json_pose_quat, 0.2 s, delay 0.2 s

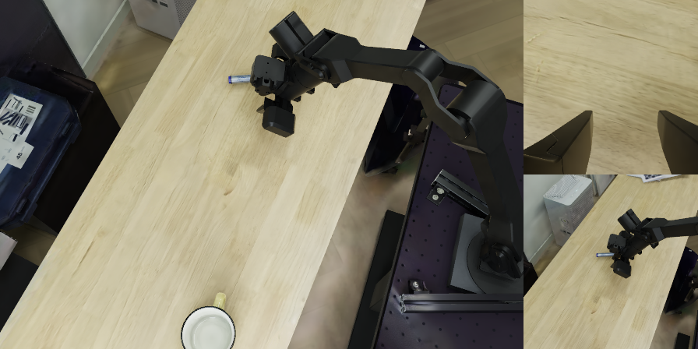R 502 -175 104, 55 11 -83, 20 -98 0, 36. Camera 335 333 1057, 12 -35 -93, -95 -32 0
{"arm": {"position": [0.502, -0.175, 0.104], "rotation": [0.028, -0.951, -0.098, -0.291], "gripper": 0.036}}

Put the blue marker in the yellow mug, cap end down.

{"arm": {"position": [0.527, -0.260, 0.084], "rotation": [0.006, -0.947, 0.012, -0.322]}}
